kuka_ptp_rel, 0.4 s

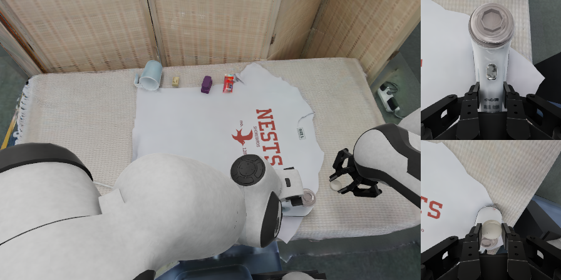R joints -4 -31 -30 -164 -7 128 -2, 272 -378 170, -4 22 -97, -92 -38 -4, 28. L joints -37 19 -27 -140 -43 176 28, 260 -226 69, -1 -39 -92, -100 2 0, 28. Camera 94 -10 844, 45 -5 -89, -10 -99 0

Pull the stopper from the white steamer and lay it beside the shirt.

R: PTP_REL {A1 0.48, A2 4.54, A3 -2.11, A4 2.77, A5 1.55, A6 1.45, A7 -3.50}
R: GRIP(0.0)
L: PTP_REL {A1 2.55, A2 -7.33, A3 1.23, A4 -2.42, A5 -0.05, A6 -6.22, A7 1.57}
L: GRIP(0.4)
